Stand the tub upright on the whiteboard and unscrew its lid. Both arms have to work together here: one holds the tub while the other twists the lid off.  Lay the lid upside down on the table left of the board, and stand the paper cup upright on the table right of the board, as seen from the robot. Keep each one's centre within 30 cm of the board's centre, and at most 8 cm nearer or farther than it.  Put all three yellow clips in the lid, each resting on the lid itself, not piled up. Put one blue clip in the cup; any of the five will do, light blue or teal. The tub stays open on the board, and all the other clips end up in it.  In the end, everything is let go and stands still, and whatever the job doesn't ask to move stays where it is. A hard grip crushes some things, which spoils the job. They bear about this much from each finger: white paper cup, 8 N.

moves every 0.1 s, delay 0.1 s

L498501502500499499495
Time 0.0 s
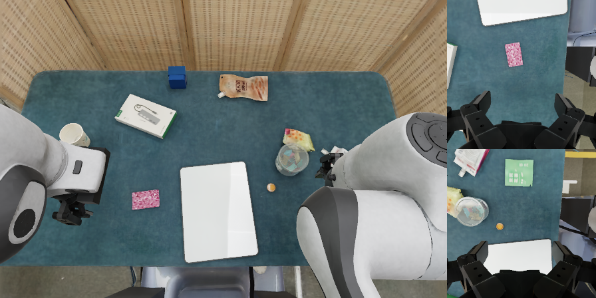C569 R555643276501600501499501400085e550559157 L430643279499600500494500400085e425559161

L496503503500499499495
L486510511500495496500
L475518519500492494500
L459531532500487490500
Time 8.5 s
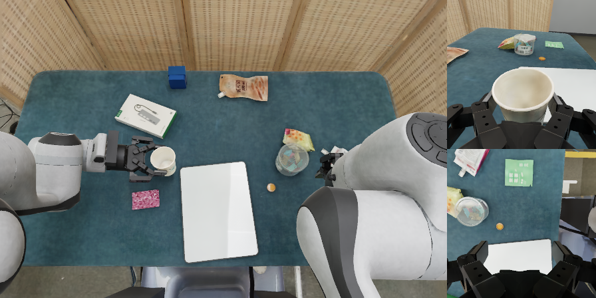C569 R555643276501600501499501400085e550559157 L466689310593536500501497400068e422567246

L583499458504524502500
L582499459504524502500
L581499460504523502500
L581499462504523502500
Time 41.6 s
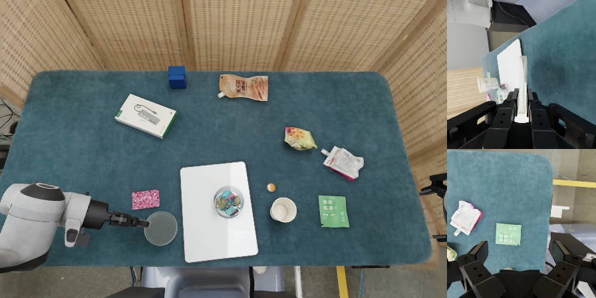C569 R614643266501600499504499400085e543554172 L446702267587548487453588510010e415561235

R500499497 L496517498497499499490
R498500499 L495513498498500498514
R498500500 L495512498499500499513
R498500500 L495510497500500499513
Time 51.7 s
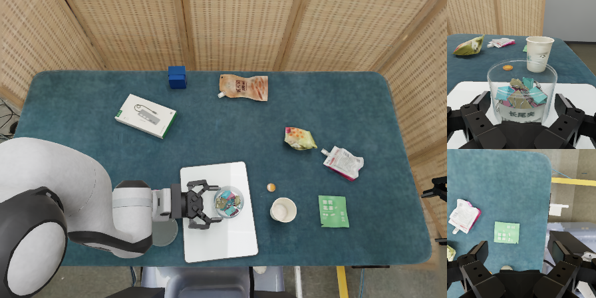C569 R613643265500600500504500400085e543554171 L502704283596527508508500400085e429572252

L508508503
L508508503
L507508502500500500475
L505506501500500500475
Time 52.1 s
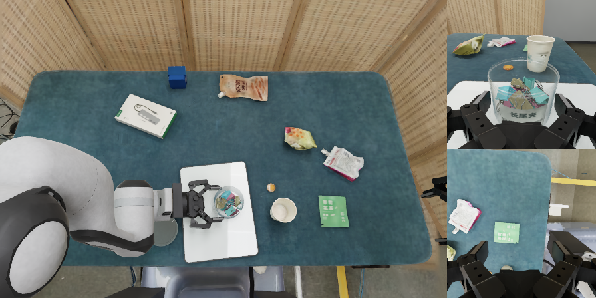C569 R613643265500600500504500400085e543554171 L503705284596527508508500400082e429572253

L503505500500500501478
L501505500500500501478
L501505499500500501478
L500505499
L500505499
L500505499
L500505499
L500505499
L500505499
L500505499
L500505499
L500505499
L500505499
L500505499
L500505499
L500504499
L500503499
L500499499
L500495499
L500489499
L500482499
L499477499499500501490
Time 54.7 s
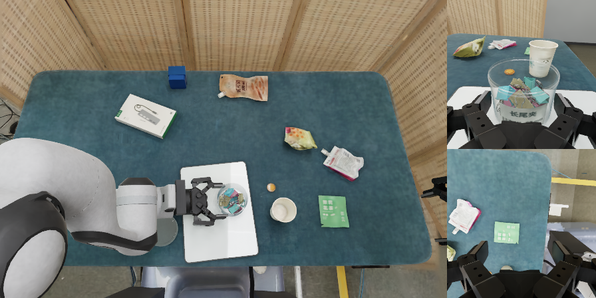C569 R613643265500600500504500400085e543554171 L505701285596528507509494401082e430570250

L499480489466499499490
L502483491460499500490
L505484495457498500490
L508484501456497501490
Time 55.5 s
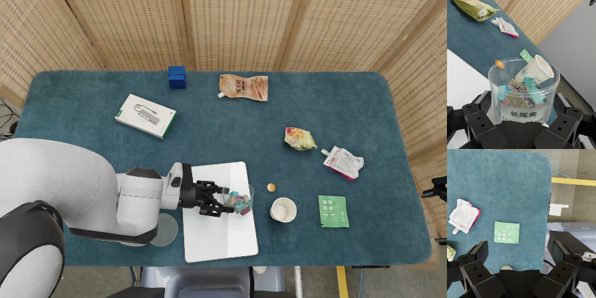C569 R613643265500600500504500400085e543554171 L510697285596528494517425436082e431569249

L502495501460493503490
L499497500461493503490
L497498499462493503490
L497497500465493503490
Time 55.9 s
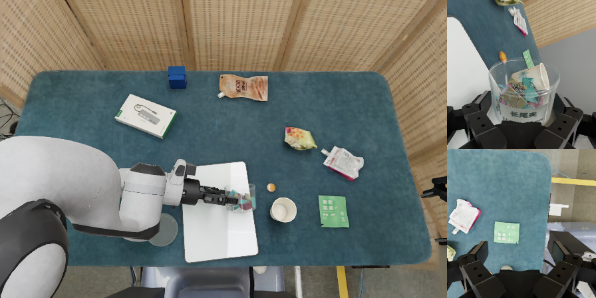C569 R613643265500600500504500400085e543554171 L511697286596528492524408470082e431570249

L496495502467493503490
L495493503470494502490
L494491505473495502490
L493490505475495502490
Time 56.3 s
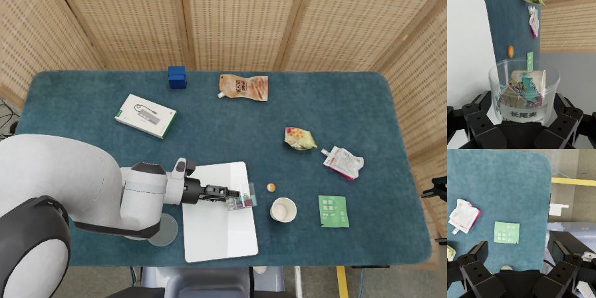C569 R613643265500600500504500400085e543554171 L512697287596528491528404500082e431570250

L492490506476496502490
L488490505479496502490
L485490504481497501490
L480490503485497501490
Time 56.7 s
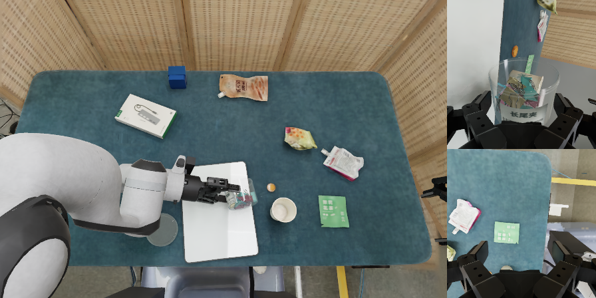C569 R613643265500600500504500400085e543554171 L511697289596528491529407521082e431570250

L477489501487498500490
L475488499489499500490
L473487497490500499490
L473485496491500499490
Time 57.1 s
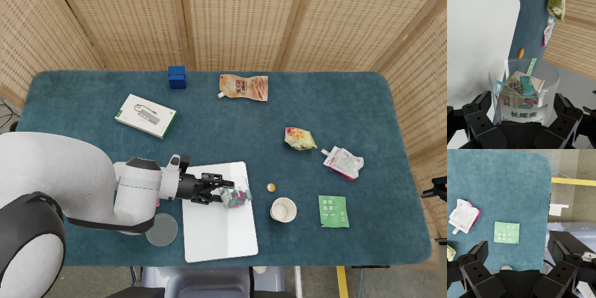C569 R613643265500600500504500400085e543554171 L506698290595530491531410530082e429570250

L473483495491500498490
L473482493492500498490
L473481492492500497490
L473481491491499498490
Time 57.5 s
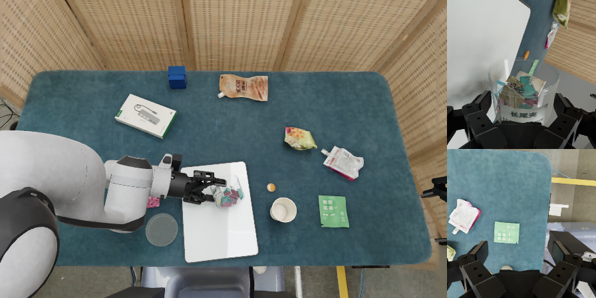C569 R613643265500600500504500400085e543554171 L500699291595530491531412536082e427570250

L473480490491499498490
L473479490491500498490
L473479490492500498490
L474479490492500498490
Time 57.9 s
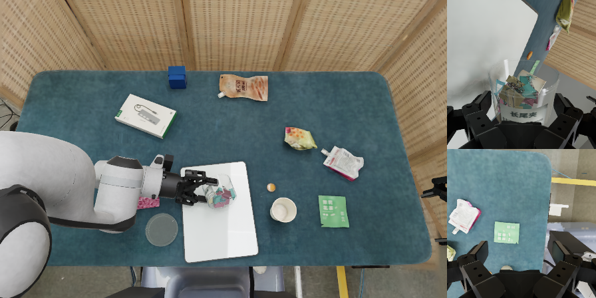C569 R613643265500600500504500400085e543554171 L494699291595530491531414541082e425570250

L474479490492500497490
L477479490492500497490
L480480490493500497490
L485480490494500498490
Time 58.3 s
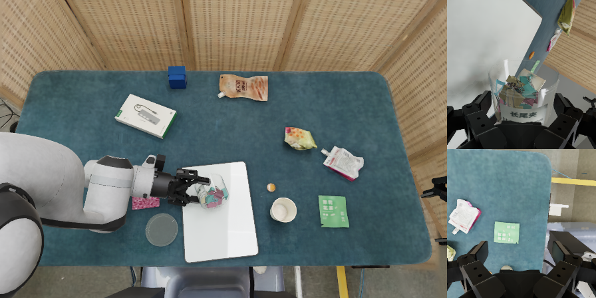C569 R613643265500600500504500400085e543554171 L489698291595530491530416545082e423570250

L489480489495501498490
L492480489496501497490
L493480489496501497490
L493480490496501497490
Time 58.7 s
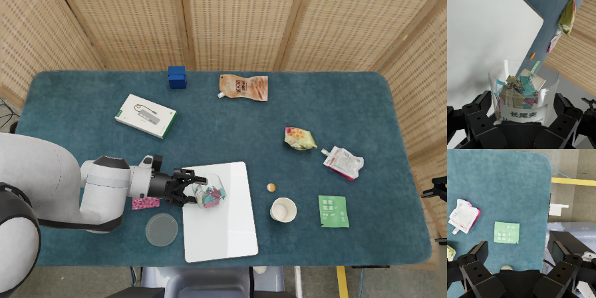C569 R613643265500600500504500400085e543554171 L488698291595530491530417546082e422569249

L493480490496501497490
L493482493497501498490
L494487495
L497493497
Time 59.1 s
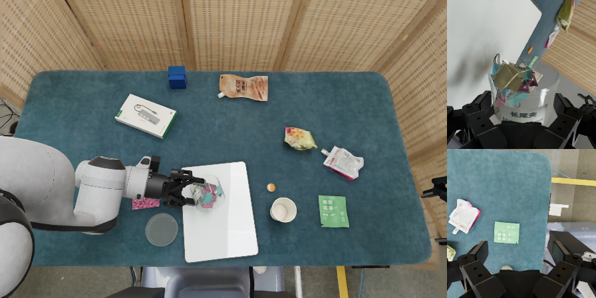C569 R613643265500600500504500400085e543554171 L486694289596527489529418549082e422568247

L500498499
L501502499
L502504500
L502504501
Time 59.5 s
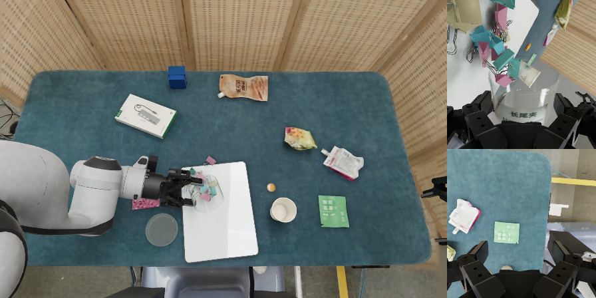C569 R613643265500600500504500400085e543554171 L486692288596527489529418549082e422566245

L501504501
L501504501
L501504501
L501504501
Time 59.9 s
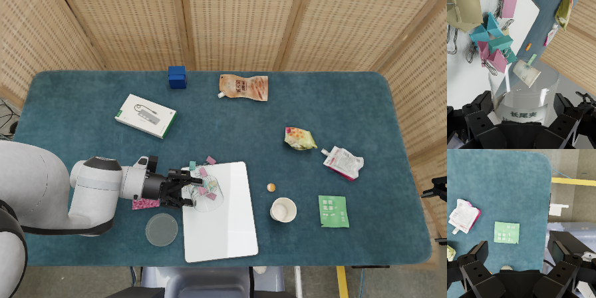C569 R613643265500600500504500400085e543554171 L486692288596527489529418549082e422566245

L501504502
L501503502
L501502503
L501501502
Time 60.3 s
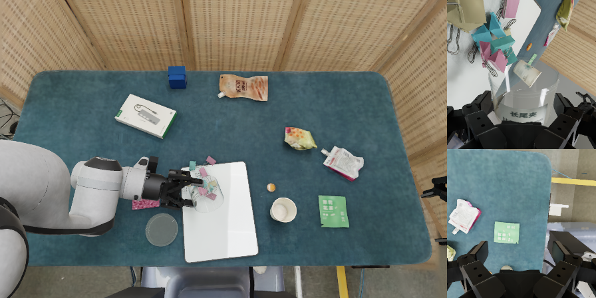C569 R613643265500600500504500400085e543554171 L486693288596527489528418550082e422567246

L501501502
hold
hold
hold
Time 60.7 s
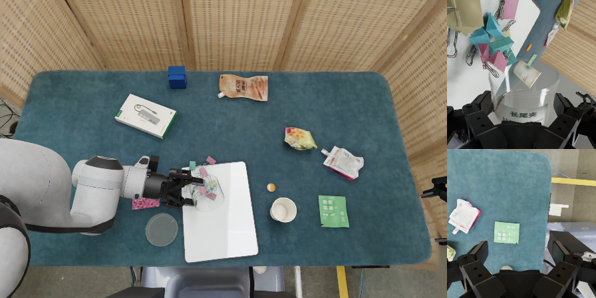C569 R613643265500600500504500400085e543554171 L486693289596527489528418549082e422567246

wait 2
L499500499
L499500499502500500490
L499496499505501500490
L499493499507502500490
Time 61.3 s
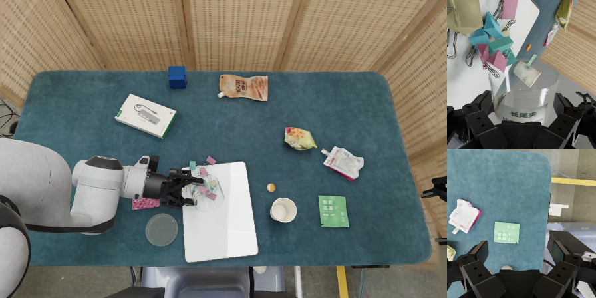C569 R613643265500600500504500400085e543554171 L486693289596527489529417548082e422567246

L500489497513503499490
L501486495519505499490
L504487490530508497490
L507489483538511496490
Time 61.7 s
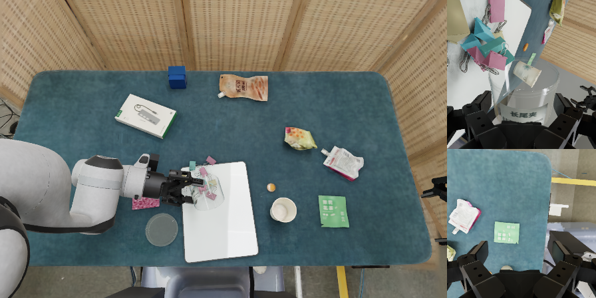C569 R613643265500600500504500400085e543554171 L486692289596527489529409531082e422566245

L510493476546513495490
L513497472552514495490
L516498468555514494490
L519499466557514495490
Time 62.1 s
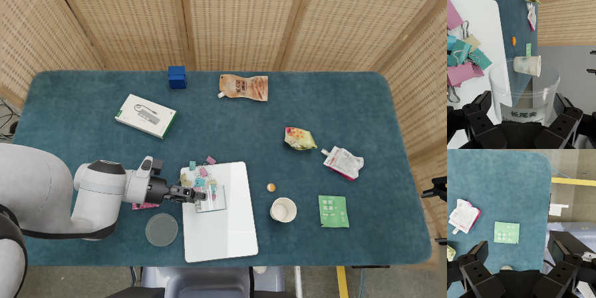C569 R613643265500600500504500400085e543554171 L490692282596526487523405479082e423565244

L522499464557514495490
L523499463558514495490
L523501464557514495490
L522503465556513495490
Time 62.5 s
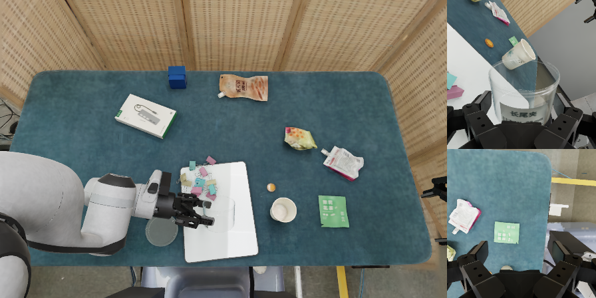C569 R613643265500600500504500400085e543554171 L497693272596526486507433427082e426564242

L520507469553513495490
L518511472551512496490
L514514479542510497490
L512516483535508497490
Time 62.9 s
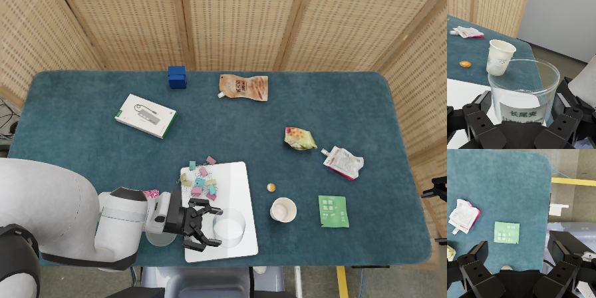C569 R613643265500600500504500400085e543554171 L503695263595527486491479403082e429564242

L508517490523504498490
L505517494514502499490
L503517498507500500490
L502516501503498500490
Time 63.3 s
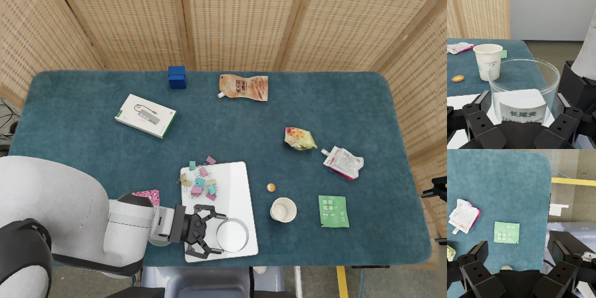C569 R613643265500600500504500400085e543554171 L504699259595527485485498401082e430566245

L502515503
L502514504
L501513504
L501512505
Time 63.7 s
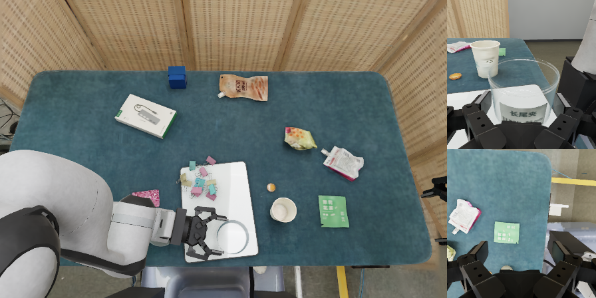C569 R613643265500600500504500400085e543554171 L505702259595527485485499401082e430569248

L500510505
L500508505
L500506505
L499505504
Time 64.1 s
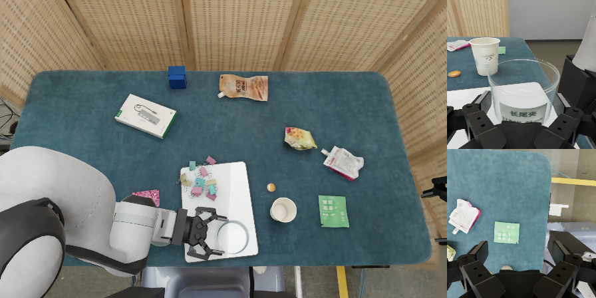C569 R613643265500600500504500400085e543554171 L505704259595527485485499401082e430570250

L499504504
L499504504
L499503503
L500502502
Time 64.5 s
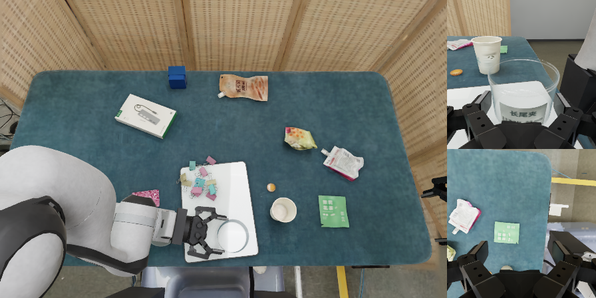C569 R613643265500600500504500400085e543554171 L505705260595527487487499401082e430571251

hold
hold
hold
L500500499500501500514
